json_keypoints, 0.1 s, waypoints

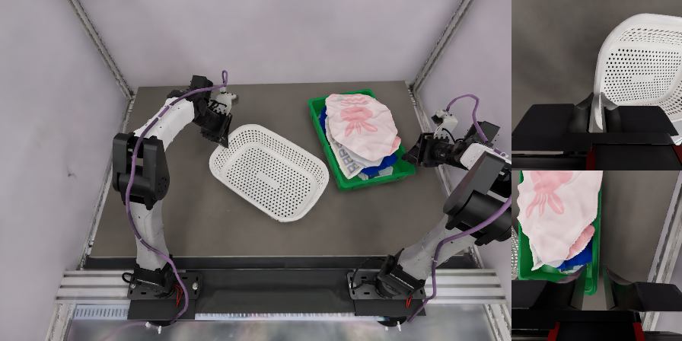R 380 -444 72, 69 36 -63, 22 -93 -29, 34. L 437 153 83, 23 -42 -88, -55 -80 24, 12. Camera -110 18 860, 49 3 -87, 0 -100 -4
{"right": {"points": [296.6, -486.6, 147.5, 374.0, -418.9, 80.1, 385.8, -468.8, 64.8]}, "left": {"points": [408.6, 203.6, 187.8, 428.0, 140.0, 86.7, 445.4, 165.6, 79.0]}}

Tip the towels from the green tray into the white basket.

{"right": {"points": [301.8, -479.0, 118.3, 376.9, -411.4, 48.2, 387.8, -461.8, 32.1]}, "left": {"points": [411.8, 201.5, 172.1, 432.5, 144.2, 68.2, 443.1, 160.4, 63.3]}}
